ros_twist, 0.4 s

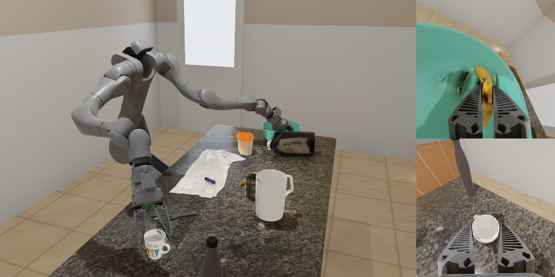R 463 -775 119, 41 -49 -77, -77 -64 0, 79. L 699 631 32, 52 53 -67, 84 -16 52, 30. Camera 970 -1665 829, -32 88 -34, 94 34 0

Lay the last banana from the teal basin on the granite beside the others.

right_twist: {linear: {x: 0.000, y: 0.000, z: 0.000}, angular: {x: 0.00, y: 0.00, z: 0.00}}
right_gripper: {position: 0.075}
left_twist: {linear: {x: -0.020, y: -0.009, z: 0.005}, angular: {x: 0.02, y: -0.02, z: -0.25}}
left_gripper: {position: 0.029}
